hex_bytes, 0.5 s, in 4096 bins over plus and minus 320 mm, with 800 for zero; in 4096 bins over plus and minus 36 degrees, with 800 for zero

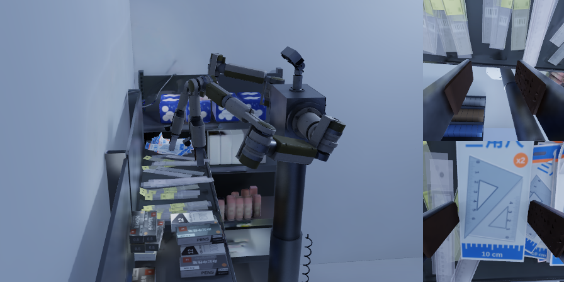R -193 728 1936, -26 96 -2, -6 1 100, 81. L -48 640 1535, 6 100 3, -19 -2 98, 50. Camera 793, 0 34 94, 100 0 0

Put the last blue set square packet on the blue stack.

742ACC7F688F83F7421D78008008008008008006A4
